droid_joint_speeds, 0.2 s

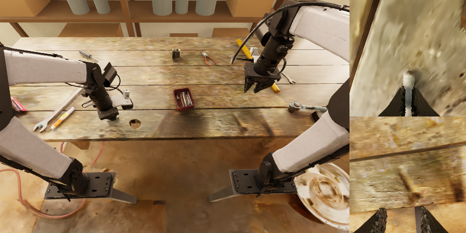R joints 3 95 83 -79 0 11, 290 -292 146, -1 0 -100, -16 -99 0, 34. L joints -13 96 53 -48 0 51, 258 249 15, -1 1 -100, -90 -43 1, 8. Camera -83 1 556, 54 -2 -84, -2 -100 1

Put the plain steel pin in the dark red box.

[0.00, 0.00, 0.00, 0.00, 0.00, 0.00, 0.62, -0.43, 0.08, 0.68, -0.58, -0.06, -1.25, 1.00]
